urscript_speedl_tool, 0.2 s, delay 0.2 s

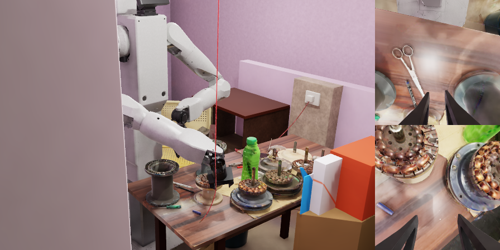R 149 833 1517, 17 86 48, 98 -19 -2, 53. L -41 843 1865, -1 100 0, 70 0 72, 21. Camera 970, 0 34 94, 100 0 0

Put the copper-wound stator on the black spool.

speedl(in_tool([0.141, 0.169, -0.006, -0.33, 0.37, 1.00]), a=5) # right
rq_move(101) # right
speedl(in_tool([0.002, -0.005, -0.001, 0.00, -0.01, 0.00]), a=5) # left
rq_move(193) # left
